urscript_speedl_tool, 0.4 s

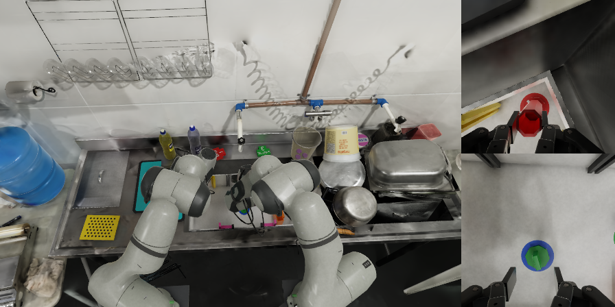R 73 1380 610, 1 100 -1, 99 -1 14, 53. L -171 1356 715, -22 97 8, 35 0 94, 33. Camera 1250, 0 83 56, 100 0 0

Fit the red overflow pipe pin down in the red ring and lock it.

speedl(in_tool([0.000, 0.000, 0.000, 0.00, 0.00, 0.00]), a=5) # right
rq_move(100) # right
speedl(in_tool([-0.001, 0.000, 0.000, -0.17, -0.02, 0.69]), a=5) # left
rq_move(255) # left
